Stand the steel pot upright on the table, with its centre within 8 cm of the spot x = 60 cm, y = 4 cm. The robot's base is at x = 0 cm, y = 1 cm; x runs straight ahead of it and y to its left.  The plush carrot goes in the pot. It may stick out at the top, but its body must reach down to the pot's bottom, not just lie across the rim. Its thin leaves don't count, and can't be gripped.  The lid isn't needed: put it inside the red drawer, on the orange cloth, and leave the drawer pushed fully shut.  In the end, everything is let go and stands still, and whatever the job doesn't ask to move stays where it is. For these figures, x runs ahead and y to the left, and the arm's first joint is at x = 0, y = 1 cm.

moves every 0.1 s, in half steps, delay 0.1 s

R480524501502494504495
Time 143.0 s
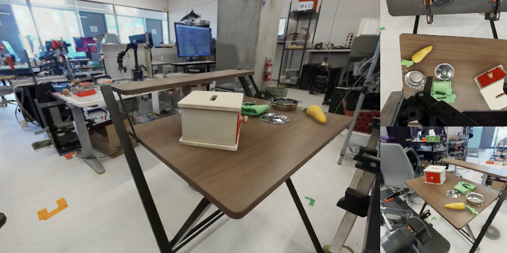C523 R606452359492600504427497432088e683380259

R462546499504490506495
R444566500506486510500
R434578498508482512495
R432580496508480514495
R432578496508480514500
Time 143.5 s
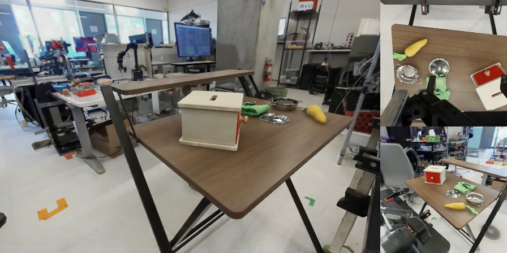C523 R599461359488599507431497427080e683379262

R434576496508480514495
R434574496508480514495
R434574496508480514500
R432576498506480514496
R432576498506482512500
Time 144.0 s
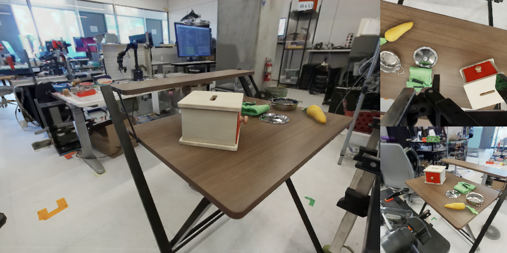C523 R587475359479597511440496420073e679377268

R432576500506482512500
R432576502508482512494
R432578502508480514495
R434578504508480514500
R436578504508480512496
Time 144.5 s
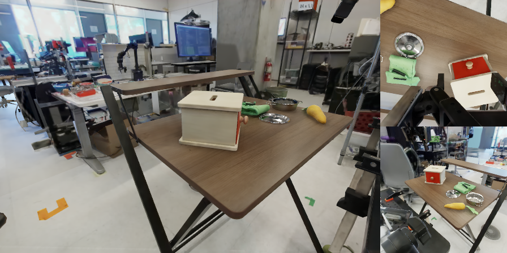C523 R575489358471595513449496414063e670375278

R436578506508482512495
R434578508508482512500
R434580510510482512495
R434580514510482510495
R433574520512482508500
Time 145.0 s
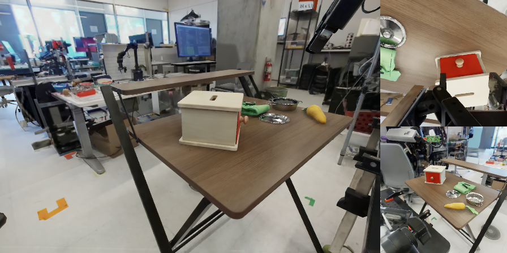C523 R564504356461591513459495409055e656376288

R445554524512486506500
R443556528510488504500
R439560528510490504500
R435564526508490504500
R445554526508494504500
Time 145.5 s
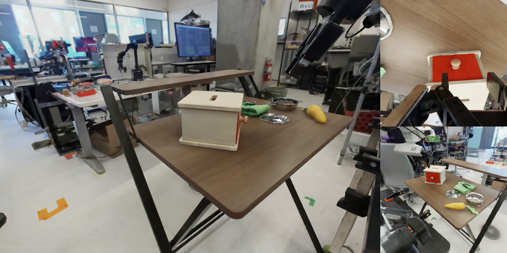C523 R556516357457589513466497406053e639380293

R453552529506496502500
R459544531506498502500
R463538529
R465532525
R469526523
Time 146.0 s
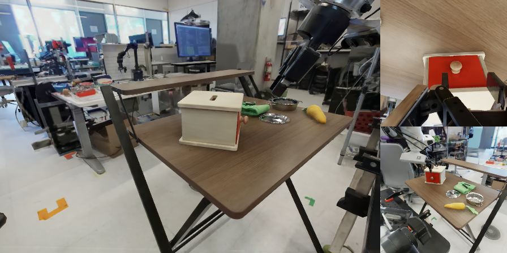C523 R549525358456589513469498405053e627386298

R473520521
R477516519
R479514519
R481514519
R481514519
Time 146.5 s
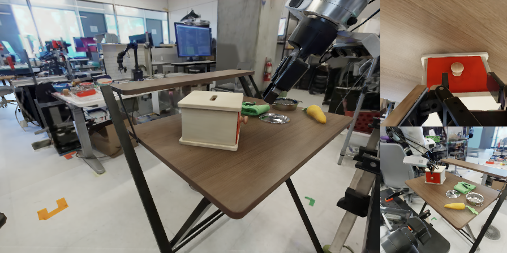C523 R546529359455589513469498405053e622389300

R485510516
R489504516
R490500514
R492496514
R492496512
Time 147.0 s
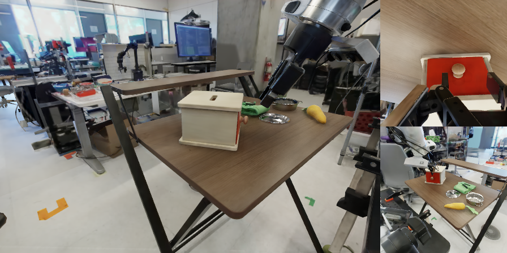C523 R545531360455589513469498405053e620391301

R492496512
R494498510
R496500508
R498500504
hold
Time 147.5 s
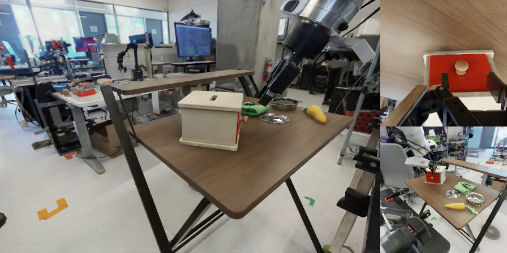C523 R544530361455588514469500405053e620391301

hold
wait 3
R484524502500500500494
R468550507500498500494
R464556509500498498495
R464566513
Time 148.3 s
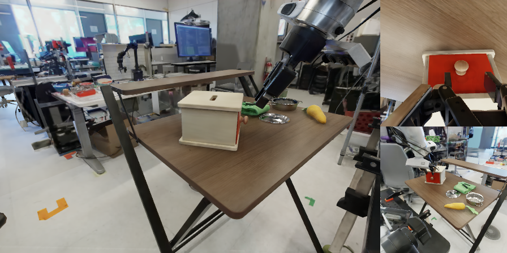C523 R542533362455588514469500405047e618393302

R464566515
R468554513
R472542513
R478528511
R484518508
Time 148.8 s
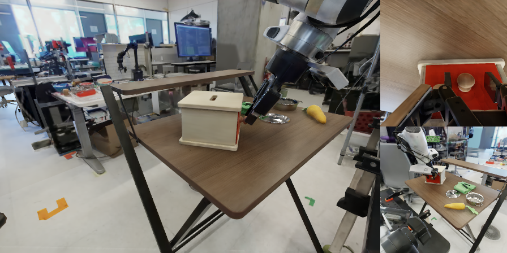C523 R537543363456589514469500405047e610401305

R488508504
R492502504
R494500502500500502460
R496498502500500502460
R496498502500500502460
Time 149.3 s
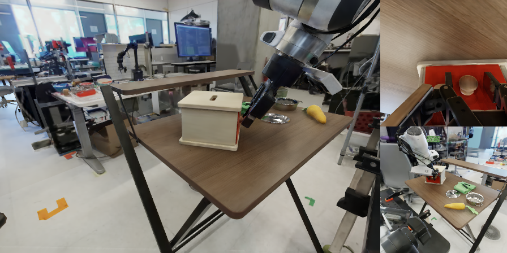C523 R536545364456589514469500405040e609403306

R498500502500498500464
R498500500500498500474
R498500500500498500477
R498500500500500500477
R498500500500500500477
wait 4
R510500498
R520500493
R542500487
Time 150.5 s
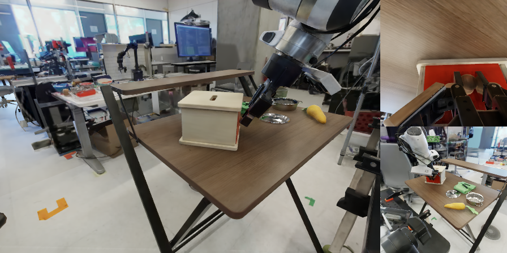C523 R535545364455588514469500405023e609403306

R561500480
R581500473
R595500469
R581500473
R579500474
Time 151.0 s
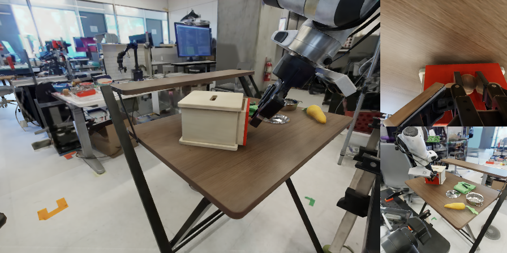C523 R542545362455588515469500405023e610401304

R575500476
R573500474
R561500478
R557500478
R553500480
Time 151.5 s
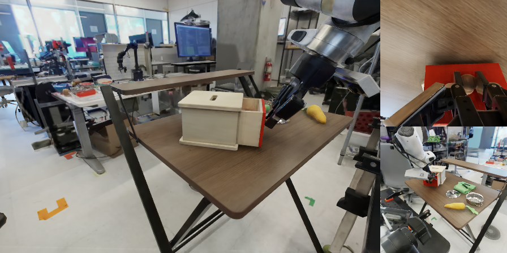C523 R549545360455588515469501405023e613398303

R551500480
R549500480
R547500481
R547500481
R547500481
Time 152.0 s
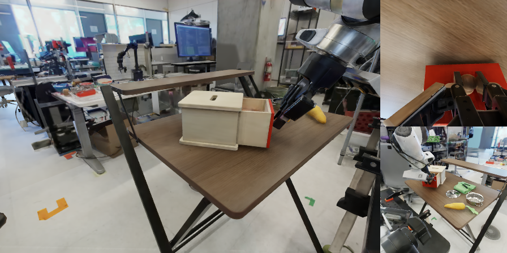C523 R554545358455588515470501405023e614396302

R541500483
R536500485
R532500485
R528500487
R528500487
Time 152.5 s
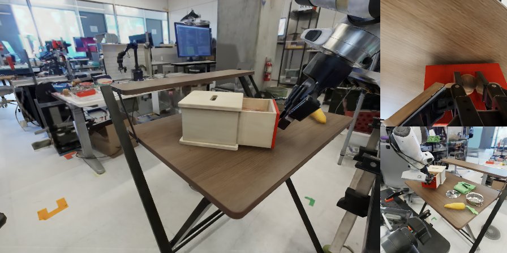C523 R556545358455588515470501405023e615395302

R524500487
R516498490
R506498494
R498498496
R494498496
